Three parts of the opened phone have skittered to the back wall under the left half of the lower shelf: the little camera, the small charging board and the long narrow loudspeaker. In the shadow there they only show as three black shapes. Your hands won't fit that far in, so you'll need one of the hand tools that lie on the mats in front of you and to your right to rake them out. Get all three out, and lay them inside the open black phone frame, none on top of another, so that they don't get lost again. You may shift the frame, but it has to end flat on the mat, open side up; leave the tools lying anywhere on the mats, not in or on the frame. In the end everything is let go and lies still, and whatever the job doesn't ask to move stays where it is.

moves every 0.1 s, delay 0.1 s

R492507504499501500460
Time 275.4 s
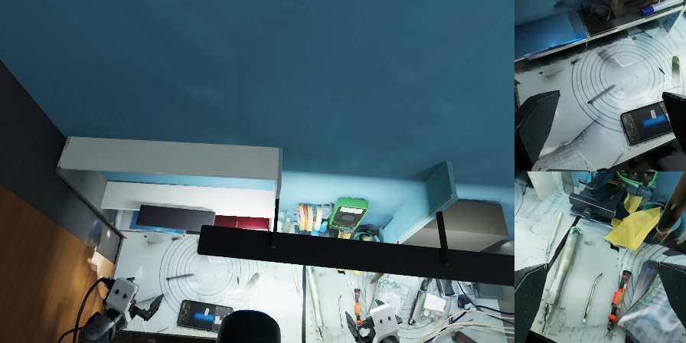C562 R573739281474557578595499532082e568739220 L439726291537562569589498454082e424719229

R484514508498502500460
R469527514496503499460
R461537518494505498472
R446543519492502501485
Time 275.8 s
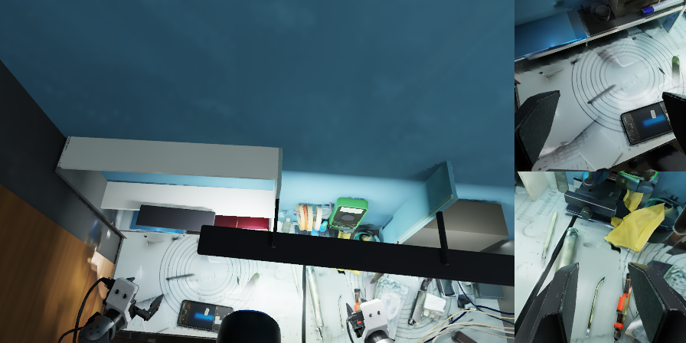C562 R567748286482562577597497525027e567740221 L439726291537562569589498454082e424719229

R442541522494502502495
R443541521494504502500e497519531
R445543519493504501500
R450546516491503500500
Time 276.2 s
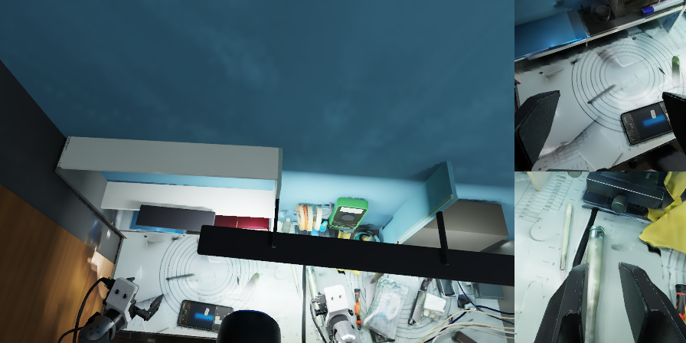C562 R549761295486565574598499519023e566743226 L439726291537562569589498454082e424719229

R456547514491503499500
R475544512494502497500e488510512
R487539512498500498500e499501504
R496529510
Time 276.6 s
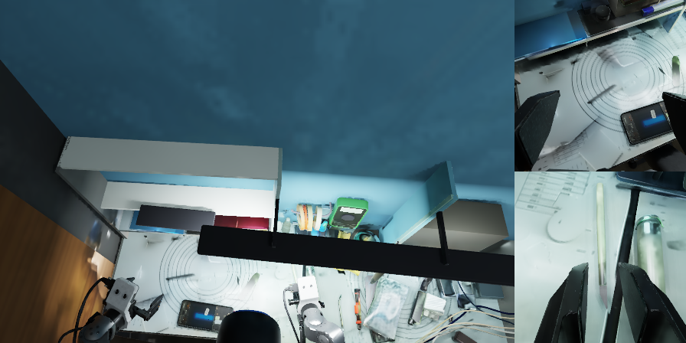C562 R539777300489572568599500516023e560749233 L439726291537562569589498454082e424719229

R496522508
R498512505
R498507504
R498502502
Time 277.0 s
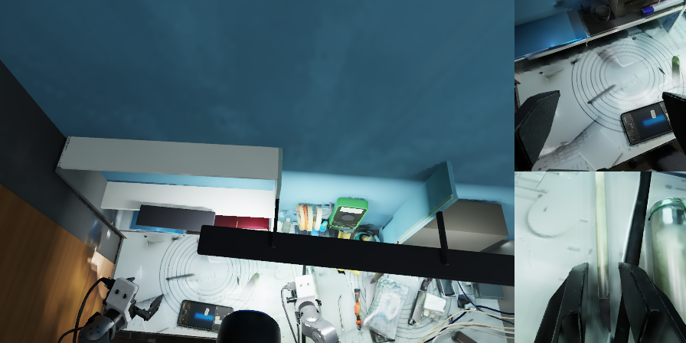C562 R538784303489571569599500516023e561749233 L439726291537562569589498454082e424719229

R498502500
R498501498
R498502497
R498502497
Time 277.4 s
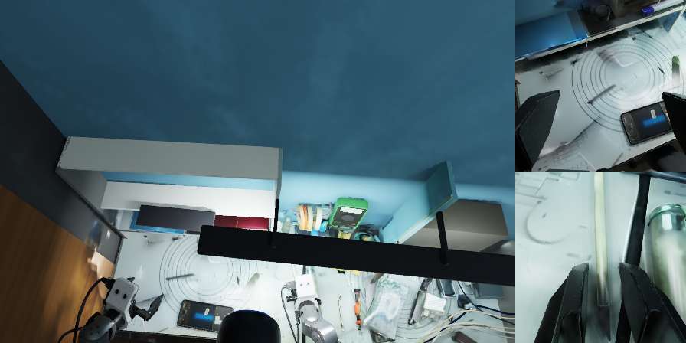C562 R538784303489570570599500516023e561749233 L439726291537562569589498454082e424719229

R498501497
R498501497
R498502497
R498502497
R498501498
R498501498
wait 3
R500500500500500500478 L505503500504505503460
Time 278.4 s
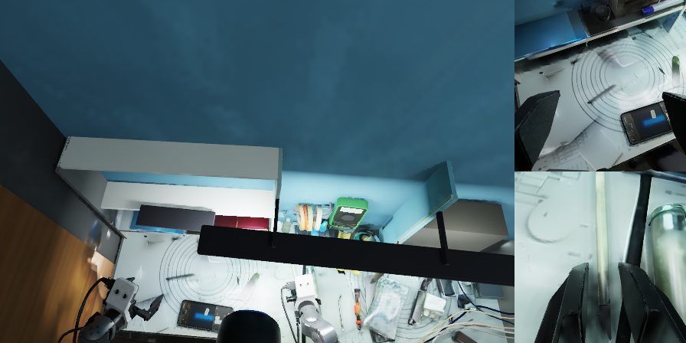C562 R538784303489570570599500516023e561749233 L439726291537562569589498454082e425720228

R500500500500500500478 L510506500508510505460
R500498500500501500491 L519511501515518510462
R500497500500501500494 L525514502520524513481
R497485499500498500494 L530516501523528516493
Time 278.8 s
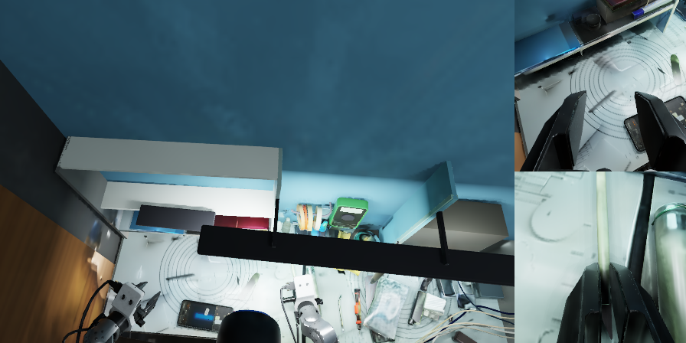C562 R538783303489571570599499517007e561749233 L444729291545553572580512441032e428726224

R493473498501496502494 L531517501523529517500
R486471499504484505494 L532518500522529518500
R481473503508473509494 L532519500522530518500e516523499
R477479503510465511494 L532519499522530517500e514521503
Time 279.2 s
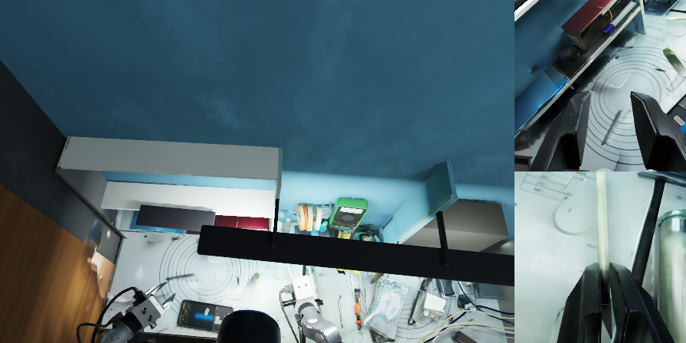C562 R534778299474572564594503535007e565746234 L454734291560542568552544427032e435738222

R473480503511463513494 L532519498522530516500
R474481503511462513494 L532520498522529516500
R474481503511461513494 L532521497522529516500
R476482503511461513494 L532521496522529516500
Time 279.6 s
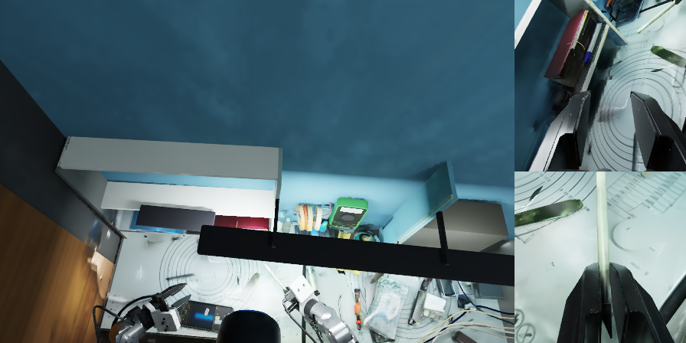C562 R525774298436561548567512574007e573739238 L464741291573537557517571432032e439745226

R478483501511461512494 L532520496522529515500e498507517
R479484499511461512494 L532520496522529515500e493503519
R480485498510461511494 L532519495522530515500
R480486497510461511494 L533518495523530514500
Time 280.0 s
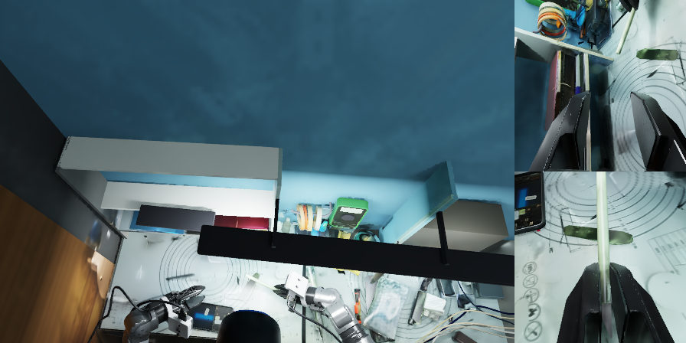C562 R516770297412546515522511597007e572738248 L474748291583538540482587455032e440749233

R481487497510461511494e476509539 L531519495523530514500
R486489498509468509494e477506534 L531519496518524511500
R491491500508475507494 L531519498512518508500e506507519
R498493502506487504494 L532517501506510504500e511508512
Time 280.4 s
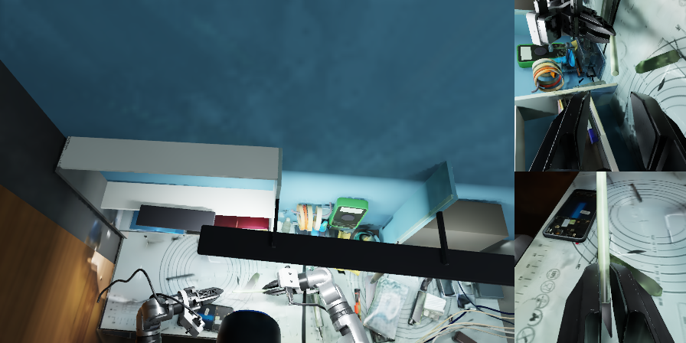C562 R510767294409535480480505598007e566741259 L485754291587542525461591485032e442752242

R499494504505495503494 L532515503503505502500
R501493506505499502494 L527510503
R500493507505500502494e505491507 L522507502
R499492507504500501494e505491507 L513502500
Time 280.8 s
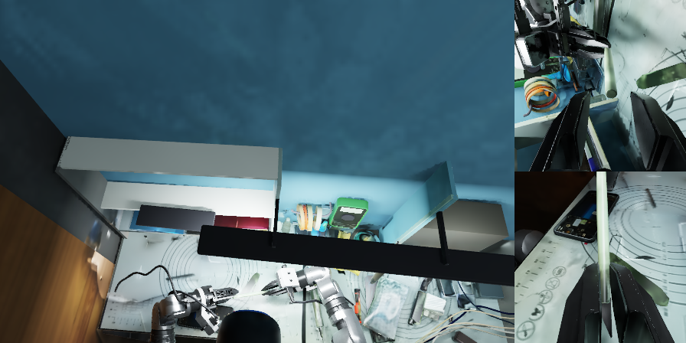C562 R510768294410535475475505597007e564741261 L493759292587544523458590487032e447755245

R498491507504500502494 L508499499
R497493505503500502494 L505497499
R500494505503501501494 L505496499
R500496503 L505495498501502499500
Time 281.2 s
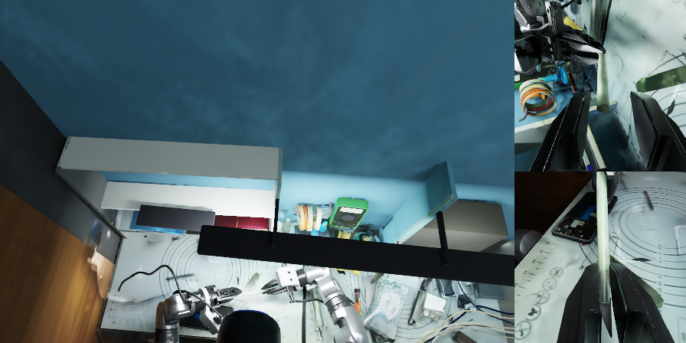C562 R510767295409535476475502597007e565739262 L494760292586545523457589487032e448756245

R500497502 L504495498501502499500
L503495498
L502497499
L501498499
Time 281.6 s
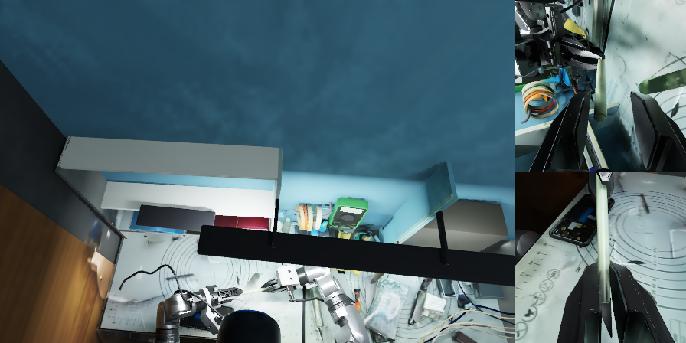C562 R510766295409534477476501597007e565739263 L495759292587544522458590488032e448756245

hold
hold
hold
hold
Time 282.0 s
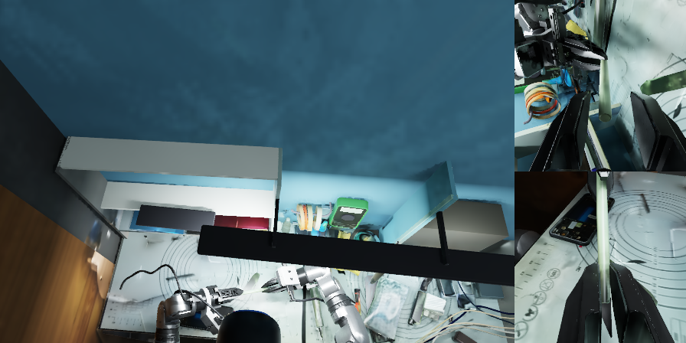C562 R510766295409535477476501597007e566739263 L495759292587544522458590489032e448756246

L500500500500500500469
L500500500500500500469
L500500500500500500483
L499503500499500501493
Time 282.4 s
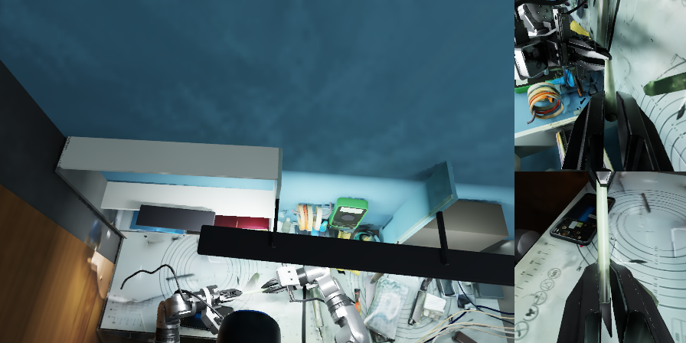C562 R510766295409535477476501597007e566739263 L496758292588542522459591489008e448756246

L499503500499500501493
L499502501500500501493
L499502501
hold
hold
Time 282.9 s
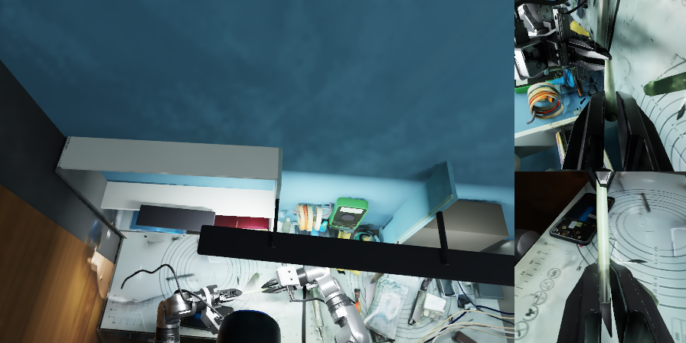C562 R510766295409535477476501597007e566739263 L496758292588542522459591489008e448756246

hold
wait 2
R500500500500500501524
R500499500500500501524
R505492501500500501517 L495495500
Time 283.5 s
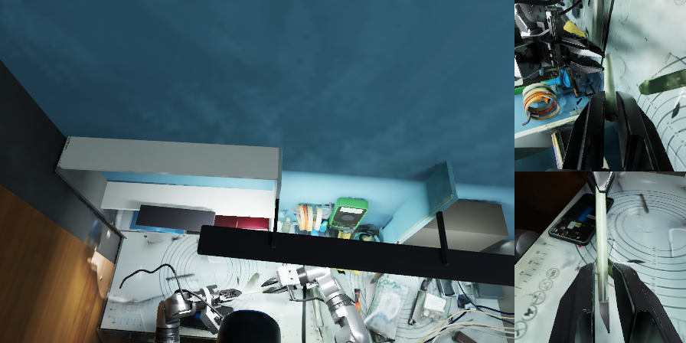C562 R510765296409534478477500597027e566739262 L495760292586546522456589489008e448756246

R509485501499500500500 L491491500
R509485503499509505500 L476489503500495497493
R506488506499517510500 L464488506500491497493
R503493508499524514500e511504474 L449493512500479497493
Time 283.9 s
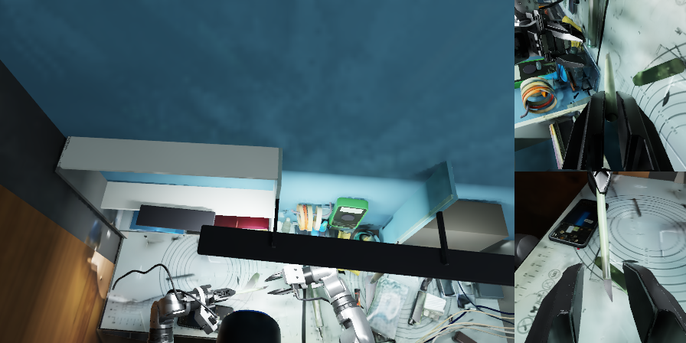C562 R513762297405529487486501599029e569738259 L487759293585547525456589486008e445754244

R502495511500527515500e507507472 L441497518501470497493
R501497508500523513500 L434500521502464498493
R500497506500518510500 L431503522502462500493
R500496504501509506500 L429505521501461501493
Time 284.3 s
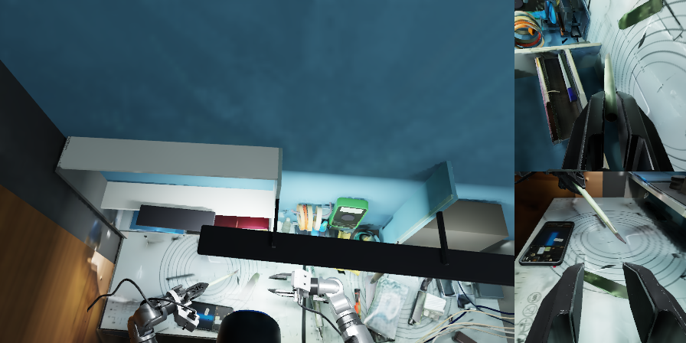C562 R515761300402515515516501599029e570740251 L466759300570545556466589470008e444753239

R499498501501503503500 L428506519500461501493
L427506519500461501493
R499502499 L428506519500462500493
R499502499 L428507517499462500493
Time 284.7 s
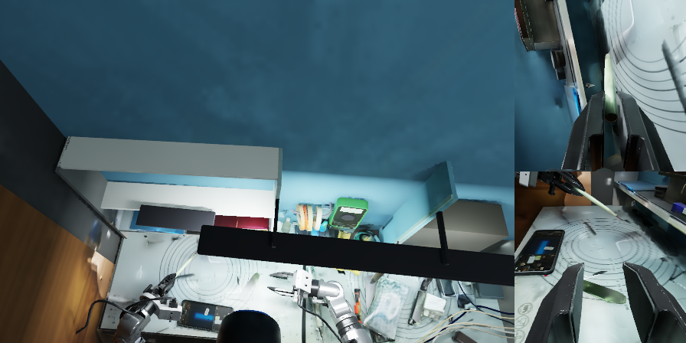C562 R515760301402513518518500598029e570741249 L442762308537546581482589458008e448755240

R499502499 L427508516499461500493
R499502499 L440508511499468501493
R500502498 L453507507499475501493e501500510
R500501498 L475504503499486501493e499499502
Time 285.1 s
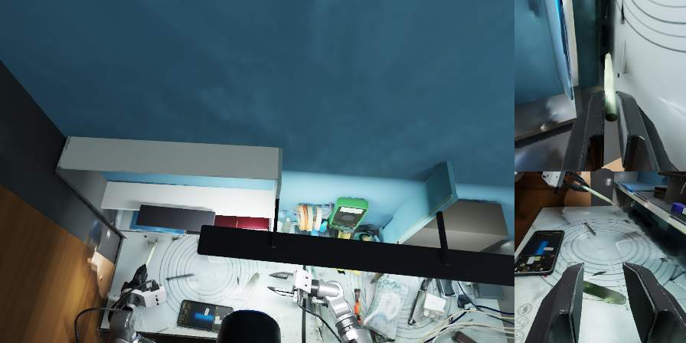C562 R514760301402512518518500598029e570741249 L421765313503547588499588453008e450757246

L489500502500494500493
L499498502
L501497502
L501497502
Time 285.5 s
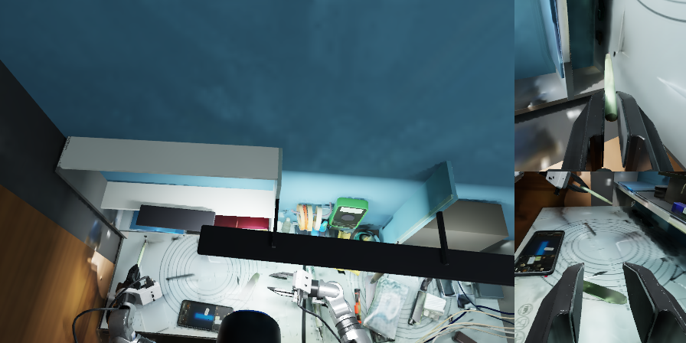C562 R514760300402512518518500598029e570741249 L418765313498548588502588452008e450757247

L501498502
L501497501
hold
hold
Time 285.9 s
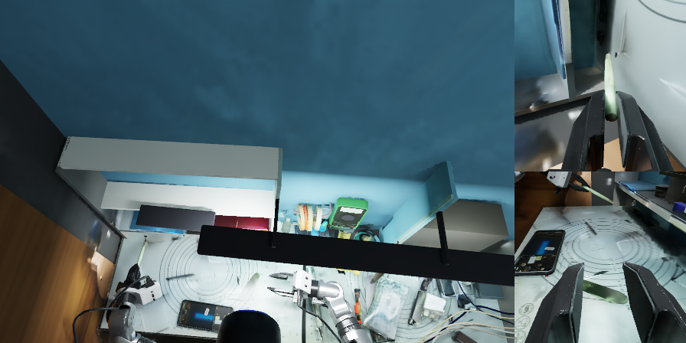C562 R514760300402512518518500598029e570741249 L418765313498547588502588453008e450757247

hold
hold
L502501511500499500493
L503503522500498500493
L505506535499496500493
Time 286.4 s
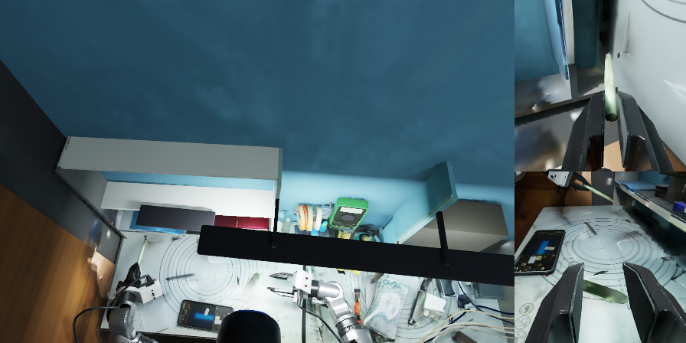C562 R514760300402513518518500598029e570741249 L419764317497546589502589454008e450757250

L506510540498496500493
L507511543498495500493
L508511543498495500493
L506517529498497500493
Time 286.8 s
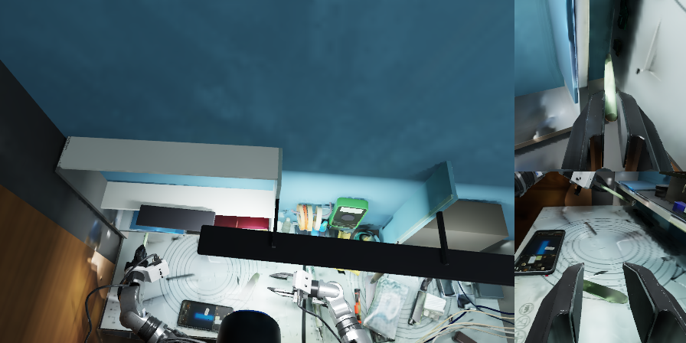C562 R514760300402513518518500598029e570741249 L421766332492546589505589455008e453756258

L504523515
L502518499
L501509490499502501493
L499505475498504501493e494504477
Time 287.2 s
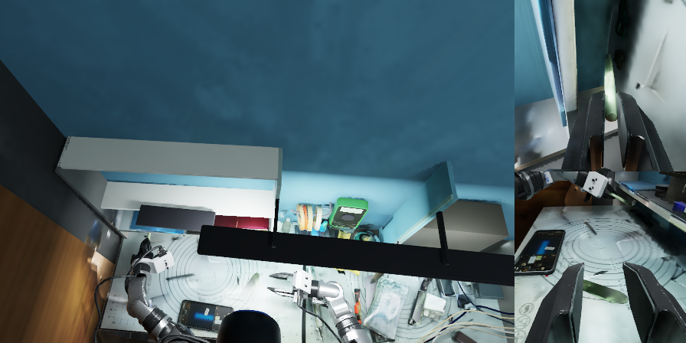C562 R514760300402513518518500598029e570741249 L421770334491545589504589455008e453756259

L498504465499505499493
L498503461499505499493
L498503460498505499493
L496502458498505499493
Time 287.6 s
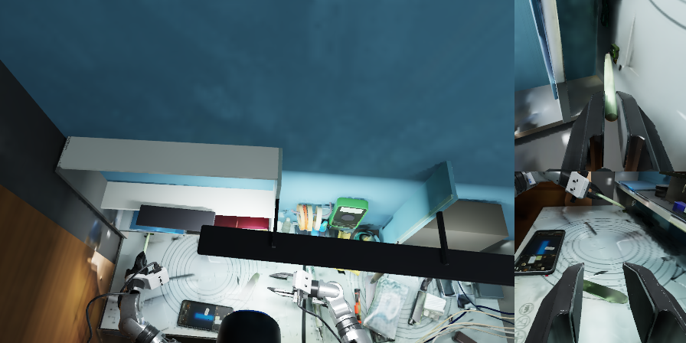C562 R514760300402513518518500598029e570741249 L419771321496545589502589455008e450757249

L495502458498504499493
L495503458499504499493
L494502458499504499493
L494502457499504499493e492488466
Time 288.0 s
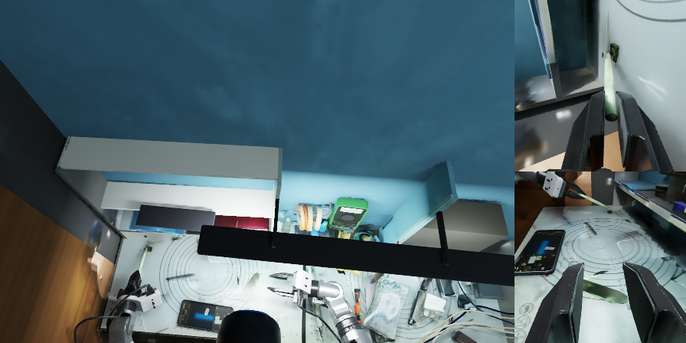C562 R514760300402513518518500598029e570741249 L417770306501545589499589455008e448755238

L495502457e494487467
L499493478499502499493
L502482499
L510484524500502499493
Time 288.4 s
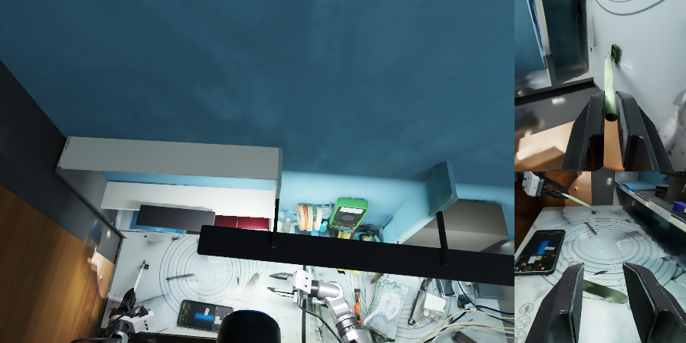C562 R514760300402513518518500598029e570741249 L417769297505548588497588453008e446753232

L516488540501503499493
L520495549
L519499549498502501493
L514504548498499501493
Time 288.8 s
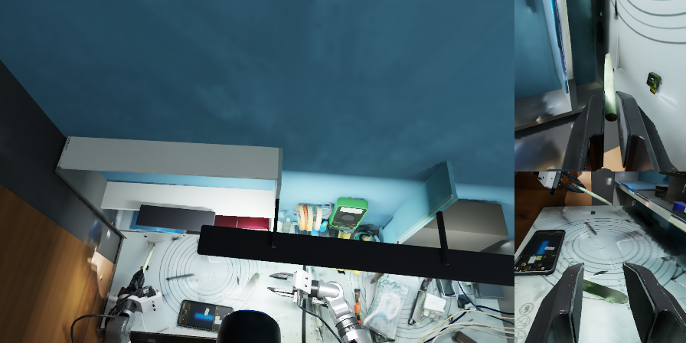C562 R514760300402513518518500598029e570741249 L425764314510545589496589455008e446754241

L510509547497496501493
L506511544497494500493
L505512542497495500493
L503518527498496500493e501498516
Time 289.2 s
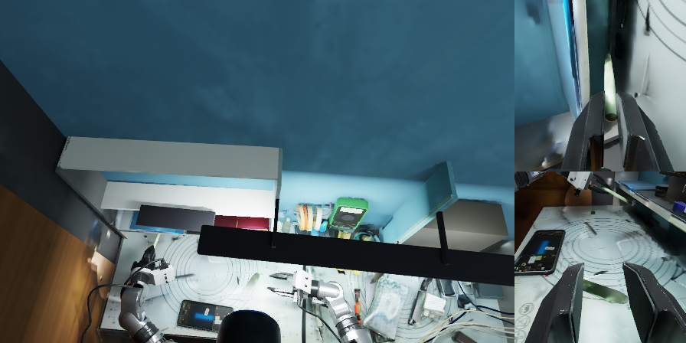C562 R514760300402513518518500598029e570741249 L429765331506546589498589454008e448756252

L501525514
L499518498499500501493
L498509489
L495506473498502501493
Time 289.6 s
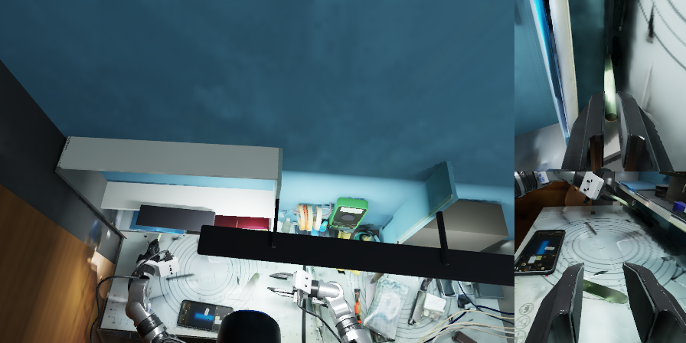C562 R514760300402513518518500598029e570741249 L429770333505545589498589455008e448755252

L493504462498503500493
L493504455498504500493
L492503454498504500493
L492502454498504500493
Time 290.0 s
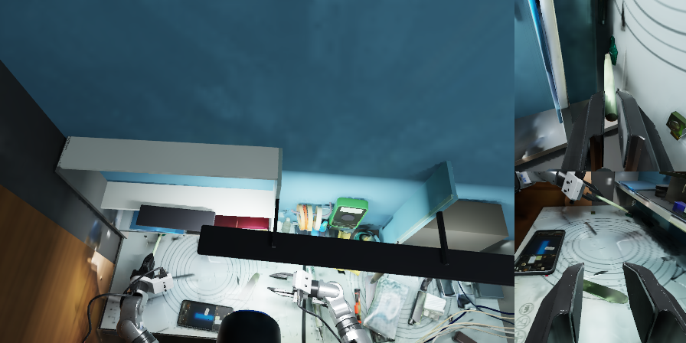C562 R514760300402513518518500598029e570741249 L426771319509545589496589456008e446755242

L491502454499504500493
L491502454499503500493
L490502454499503499493
L490502453e496483468
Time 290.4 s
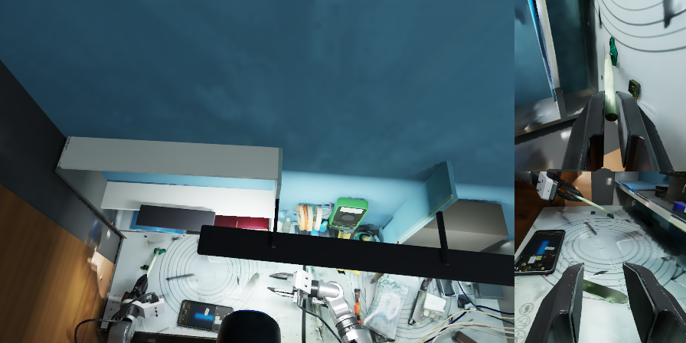C562 R514760300402513518518500598029e570741249 L424771303514545588493589456008e444751231

L491502452e499483468
L498491474499501500493
L503481497499503500493
L515482528499506500493
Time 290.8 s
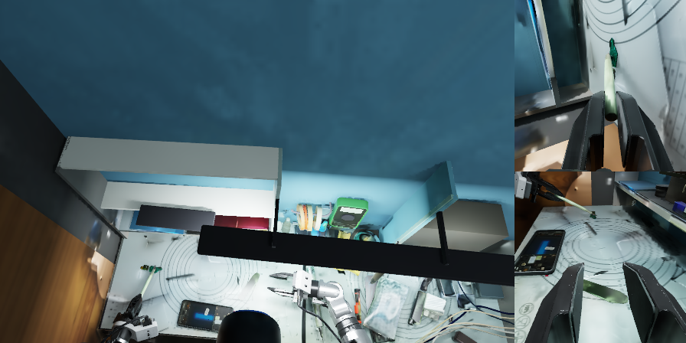C562 R514760300402513518518500598029e570741249 L423769293518547586491588454008e442747226

L524487549501508500493
L531495560500508500493
L532499559499508500493
L522505554497502500493
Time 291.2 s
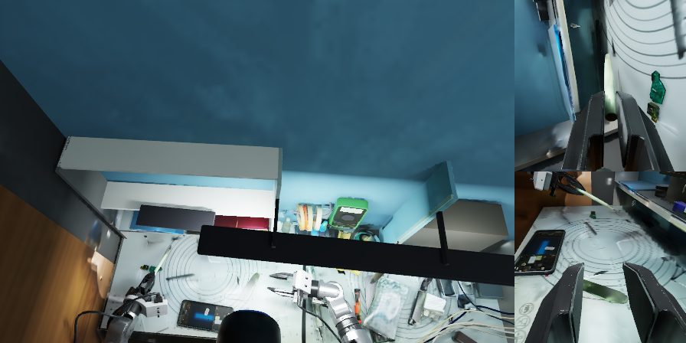C562 R514760300402513518518500598029e570741249 L435764313529544585486590458008e440749236

L511510548497497500493
L503513543497494501493
L502512540497494501493
L500518526498495501493
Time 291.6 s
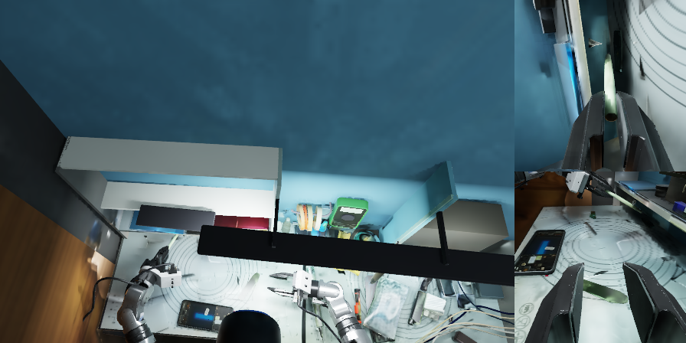C562 R514760300402513518518500598029e570741249 L440766330527546585486589456008e441752249

L499524513498497500493
L497519497e498499496
L497509490e496498489
L495506475498502501493
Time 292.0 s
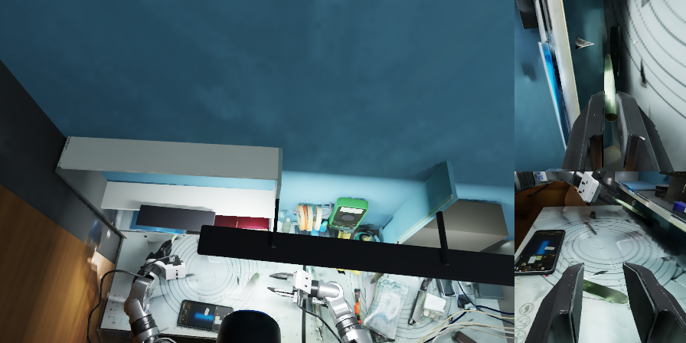C562 R514760300402513518518500598029e570741249 L440770332525545586488589457008e441752250

L494504467498503501493
L491503461498504501493
L491502460499503501493
L490502460499503501493
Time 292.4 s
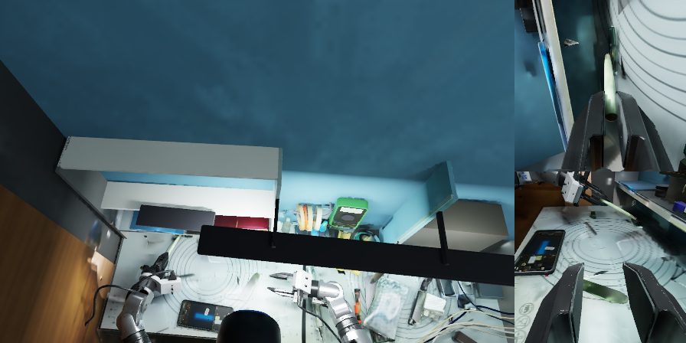C562 R514760300402513518518500598029e570741249 L438771320529544585486590458008e439750241

L490502460499503501493
L490502460498503500493
L490502460498503501493
L490501459498503501493
